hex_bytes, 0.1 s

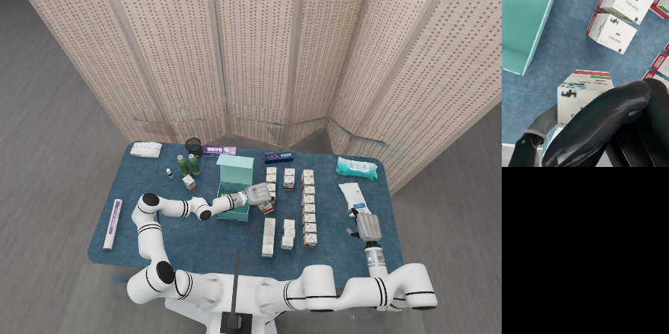R 404 1054 358, -55 73 40, 6 -45 89, 56, tips -23 90 129, -32 141 135, -30 88 80, -45 93 66, -61 88 57. L 59 1140 475, 24 97 -6, 91 -21 36, 44, tips -5 87 131, 11 128 144, 18 90 83, 33 90 74, 51 91 69. Camera 1317, 0 86 51, 100 0 0

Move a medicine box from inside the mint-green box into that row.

80080080080080080073C80080080080080080080080080080080080080080080081586D8788878758EDBDD800800800800800800800800800800800800800800800
